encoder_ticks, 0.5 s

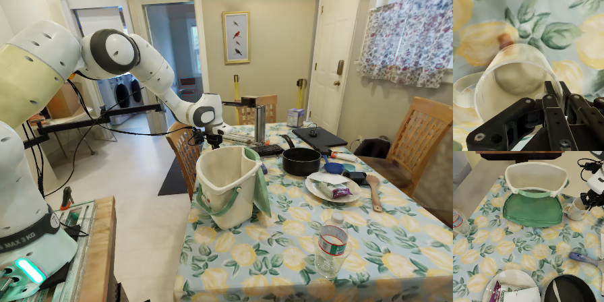R joints 38 52 -9 -89 11 141 36, 605 349 78, 1 1 -100, 17 98 1, 6. Camera 313 -523 577, 33 84 -43, 92 -40 -6
2477,2640,1942,1039,2169,3647,2456,6

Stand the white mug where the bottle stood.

2490,2612,1931,1032,2167,3619,2478,0
